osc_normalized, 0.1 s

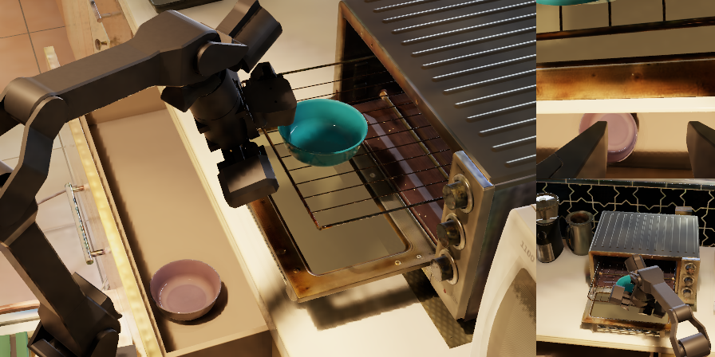R 239 180 175, 31 26 -92, 7 -97 -25, 33. Camera 73 -652 902, 17 73 -67, 97 -23 0

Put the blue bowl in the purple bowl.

[0.102, -0.049, 0.080, 0.000, 0.000, 0.000, 0.25]
